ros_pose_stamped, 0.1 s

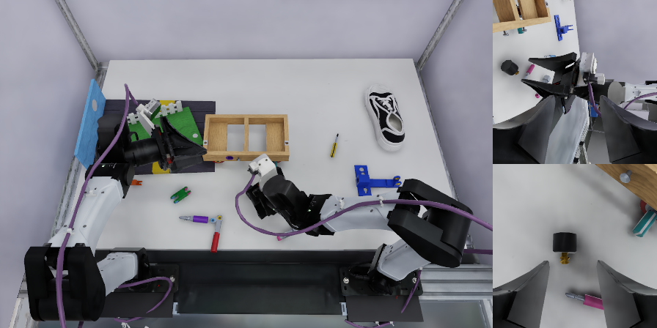R 221 -9 52, 65 50 -57, 62 -79 2, 55. L 251 146 224, 42 -88 -22, -11 -29 95, 52. Camera -181 12 955, 48 2 -88, 1 -100 -2
right_pose: {position: {x: 0.2214, y: -0.0085, z: 0.0522}, orientation: {x: -0.836, y: -0.295, z: -0.440, w: 0.141}}
right_gripper: {position: 0.0549}
left_pose: {position: {x: 0.2506, y: 0.1464, z: 0.2245}, orientation: {x: 0.777, y: 0.083, z: 0.207, w: 0.588}}
left_gripper: {position: 0.0521}

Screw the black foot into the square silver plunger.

right_pose: {position: {x: 0.2336, y: 0.0133, z: 0.0671}, orientation: {x: -0.823, y: -0.275, z: -0.472, w: 0.158}}
right_gripper: {position: 0.0558}
left_pose: {position: {x: 0.2528, y: 0.1486, z: 0.2374}, orientation: {x: 0.756, y: 0.062, z: 0.225, w: 0.611}}
